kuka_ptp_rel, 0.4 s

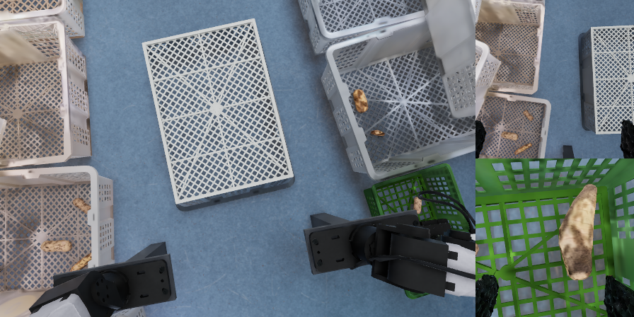R joints -109 152 29 57 0 -19, -91 -486 90, -14 -39 -91, -99 2 14, 74. L joints 13 76 99 -85 5 11, 267 280 615, 46 2 -89, 1 -100 -2, 94. Camera 143 -17 862, 9 -2 -100, -17 -98 1

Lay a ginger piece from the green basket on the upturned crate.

R: PTP_REL {A1 -1.31, A2 2.74, A3 0.67, A4 2.04, A5 0.12, A6 -0.11}
R: GRIP(74.4)
